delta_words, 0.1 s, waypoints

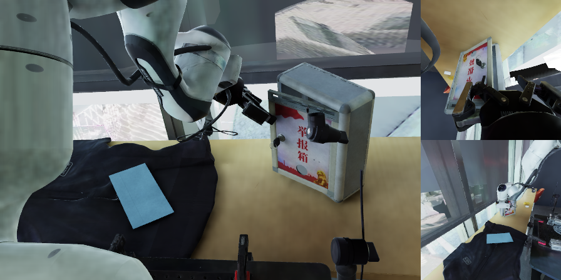R 65 548 825, 66 72 21, -29 -1 96, 88. Camera 739, -8 60 80, 99 14 0

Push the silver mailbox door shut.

R right 27 down 2 away 29 tipnear 1 tipleft 1
